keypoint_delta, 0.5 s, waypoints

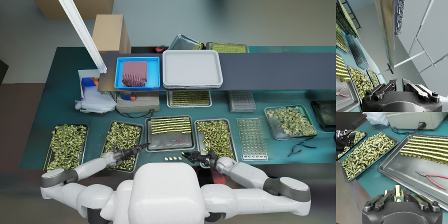R 129 1208 203, -74 60 30, 60 41 68, 18. L -110 1116 253, 92 -20 34, -2 -88 -47, 14. Camera 1339, 1 92 40, 100 -2 0

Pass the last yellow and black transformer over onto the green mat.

R479552484590582505583551501 L499500500500495497500503501
